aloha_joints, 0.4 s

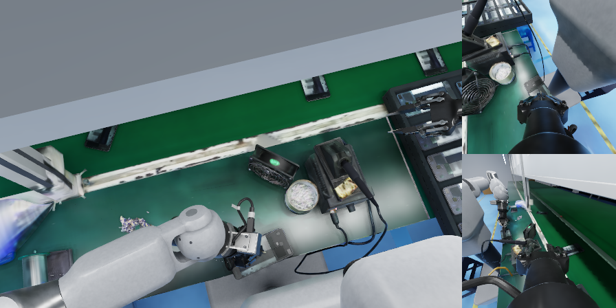R joints -29 -24 -7 104 74 -3 -71, 361 -298 242, 24 77 -59, 95 -30 0, 40. L joints 141 27 -102 -142 -44 38 47, 173 46 49, -18 -44 -88, -92 40 -1, 1. Camera 135 136 1042, 29 -8 -95, -26 -97 0
[2.453, 0.463, -1.778, -2.484, -0.768, 0.668, 0.816, 0.01, -0.510, -0.413, -0.121, 1.818, 1.293, -0.048, -1.237, 0.46]

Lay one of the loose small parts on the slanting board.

[2.444, 0.508, -1.709, -2.488, -0.778, 0.662, 0.736, 0.00, -0.510, -0.413, -0.121, 1.818, 1.293, -0.048, -1.237, 0.46]
